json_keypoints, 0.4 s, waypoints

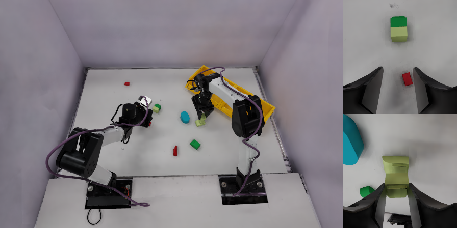R 346 -150 65, 1 7 -100, 27 -96 -6, 31. L 355 146 60, 72 -47 -51, -55 -84 -1, 50. Camera -159 38 931, 51 -2 -86, -2 -100 1
{"right": {"points": [345.5, -157.4, 184.6, 339.4, -125.2, 66.4, 353.1, -173.9, 63.3]}, "left": {"points": [268.3, 201.7, 121.3, 335.9, 116.5, 59.8, 374.1, 174.8, 60.5]}}

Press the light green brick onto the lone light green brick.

{"right": {"points": [340.4, -157.8, 173.8, 342.1, -145.0, 54.0, 347.3, -164.3, 53.7]}, "left": {"points": [280.2, 190.8, 119.7, 350.3, 107.9, 57.8, 386.3, 167.8, 57.9]}}
